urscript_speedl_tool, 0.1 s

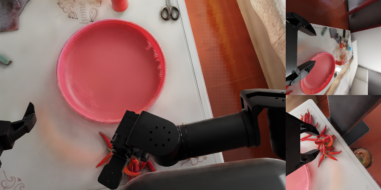R -29 908 34, 4 99 -15, -90 10 43, 57. L -338 767 163, 7 57 82, 100 1 -9, 94. Camera 971, 0 97 23, 100 0 0

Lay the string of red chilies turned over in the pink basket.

speedl(in_tool([-0.001, 0.001, 0.035, 0.00, 0.00, 0.00]), a=5) # right
rq_move(104) # right
speedl(in_tool([0.000, 0.000, 0.000, 0.00, 0.00, 0.00]), a=5) # left
rq_move(0) # left
